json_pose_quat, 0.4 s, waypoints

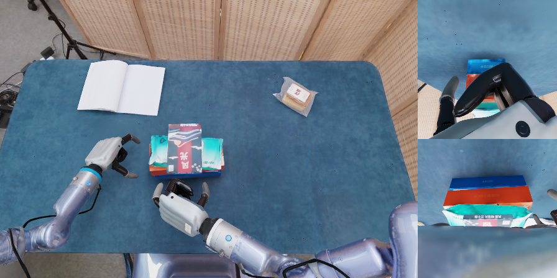R 350 39 205, 56 1 -83, -2 100 0, 96, tips -34 68 137, -44 152 145, -40 75 88, -58 70 83, -71 71 70. L 458 202 78, 3 -69 -72, 100 4 1, 98, tips 6 70 139, 17 157 145, 25 77 92, 37 78 76, 51 81 63. Camera 229 -23 834, 37 0 -93, 1 -100 1
{"right": {"position": [0.350, 0.039, 0.205], "rotation": [0.295, -0.007, 0.955, 0.003], "gripper": 0.096, "thumb": [-0.034, 0.068, 0.137], "index": [-0.044, 0.152, 0.145], "middle": [-0.040, 0.075, 0.088], "ring": [-0.058, 0.070, 0.083], "little": [-0.071, 0.071, 0.070]}, "left": {"position": [0.458, 0.202, 0.078], "rotation": [0.270, 0.644, 0.669, -0.256], "gripper": 0.098, "thumb": [0.006, 0.070, 0.139], "index": [0.017, 0.157, 0.145], "middle": [0.025, 0.077, 0.092], "ring": [0.037, 0.078, 0.076], "little": [0.051, 0.081, 0.063]}}

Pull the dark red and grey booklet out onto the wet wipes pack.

{"done": true}
